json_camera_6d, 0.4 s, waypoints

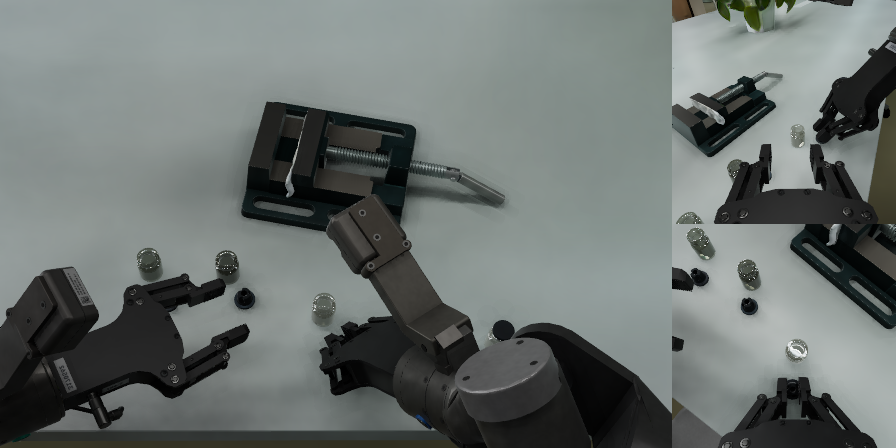R 6 99 772, -41 -7 91, 81 -48 33, 11. L -91 72 717, 85 -32 43, 48 81 -35, 36. Camera 735, 4 -51 -86
{"right": {"position": [0.006, 0.099, 0.772], "rotation": [-0.411, -0.877, -0.251, 0.813, -0.476, 0.334], "gripper": 0.011}, "left": {"position": [-0.091, 0.072, 0.717], "rotation": [0.233, -0.500, -0.834, 0.477, 0.806, -0.350], "gripper": 0.036}}

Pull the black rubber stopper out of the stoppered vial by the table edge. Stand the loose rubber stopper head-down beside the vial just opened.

{"right": {"position": [0.006, 0.099, 0.774], "rotation": [-0.416, -0.874, -0.250, 0.815, -0.480, 0.325], "gripper": 0.029}, "left": {"position": [-0.091, 0.071, 0.717], "rotation": [0.233, -0.500, -0.834, 0.477, 0.806, -0.350], "gripper": 0.037}}
